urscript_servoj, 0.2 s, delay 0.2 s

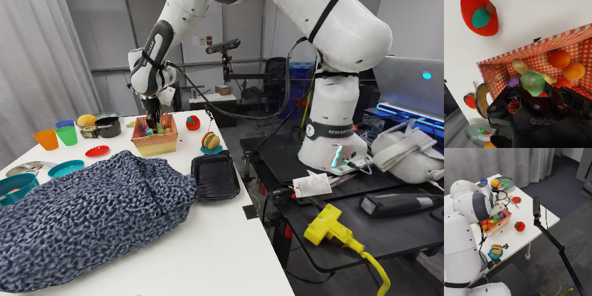R joints -24 46 -13 -95 3 146 -24, 559 -433 65, 0 -18 -98, 18 97 -18, 54. Camera 412 474 418, -16 -86 -48, -98 20 -3
servoj([-0.4168, 0.8033, -0.2346, -1.6560, 0.0443, 2.5519, -0.4258])
rq_move(101)

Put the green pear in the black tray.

servoj([-0.3896, 0.6975, -0.2522, -1.7027, 0.0268, 2.4906, -0.4079])
rq_move(218)
